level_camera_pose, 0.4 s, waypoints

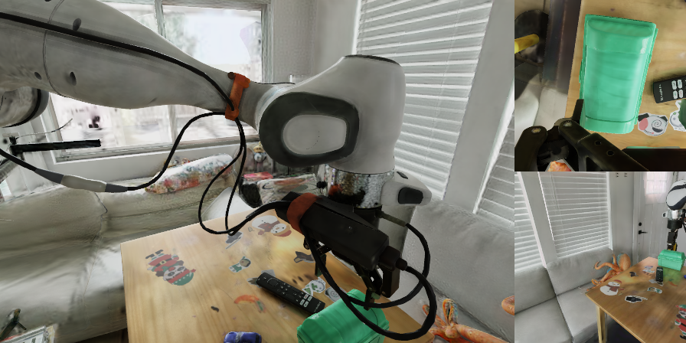R 136 332 342, 0 100 0, -65 0 76, 87. Camera 463, 0 35 94, 100 0 0
R534583335500600500435500576087

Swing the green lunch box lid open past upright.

R535588332499600500445500583087
